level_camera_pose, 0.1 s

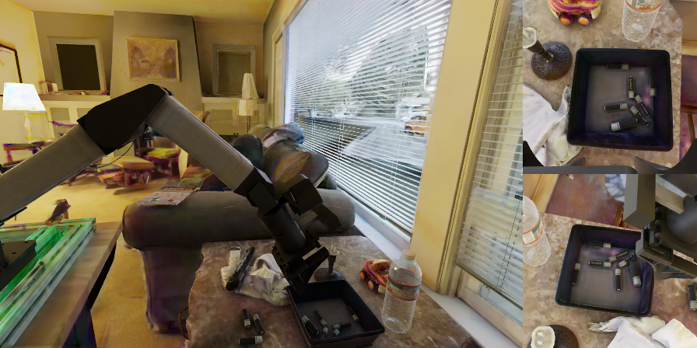R 83 378 489, 51 84 18, 26 5 -96, 55. Camera 500, 1 26 97, 100 -3 0
R521594372551584518526505404055

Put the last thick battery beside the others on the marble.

R523599370544588519528507404055
